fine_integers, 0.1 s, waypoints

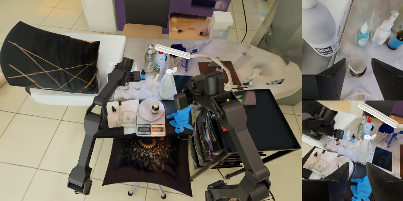R 348 -127 379, 71 41 -57, 50 -86 1, 26. L 618 200 109, 64 14 -76, 22 -98 0, 38. Camera -129 0 987, 56 2 -83, 8 -100 3
34844,-12701,37897,-24951,-6809,-13184,2614,61817,20045,10876,-28608,-3114,-10588,3784

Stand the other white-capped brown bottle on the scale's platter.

34861,-12695,37834,-24963,-6848,-13194,2810,61870,20135,10657,-28620,-3160,-10559,3824
